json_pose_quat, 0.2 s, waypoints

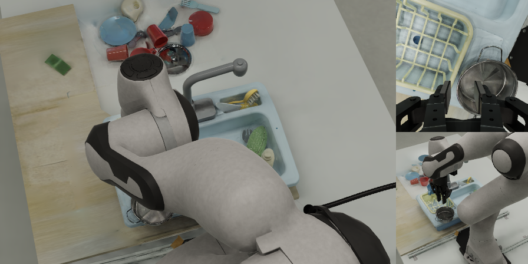R 265 70 187, -9 5 -99, -94 -35 7, 28. Camera -243 109 1294, 45 -12 -88, -26 -96 0
{"arm": {"position": [0.265, 0.070, 0.187], "rotation": [0.007, 0.819, -0.572, -0.051], "gripper": 0.028}}

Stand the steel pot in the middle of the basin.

{"arm": {"position": [0.259, 0.095, 0.178], "rotation": [0.008, 0.816, -0.574, -0.071]}}
